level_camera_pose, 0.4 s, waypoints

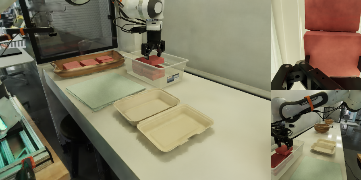R 82 311 971, -4 100 -1, 81 4 58, 78. Camera 409, -2 45 89, 100 5 0
R520578493496600499581504558078

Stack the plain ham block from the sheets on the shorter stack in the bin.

R522583493500600499581501559039
